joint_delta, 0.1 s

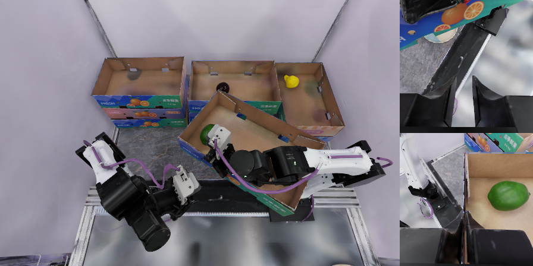R joints 95 75 88 -43 38 19, 60 48 374, 54 75 -38, 81 -59 -1, 3. L joints -137 67 91 -91 -55 -65, -52 95 346, 38 -76 -53, -88 -47 4, 25. Camera -180 47 955, 49 3 -87, -1 -100 -5

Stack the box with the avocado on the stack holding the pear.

R445483555431469480497 L586437445524508564499
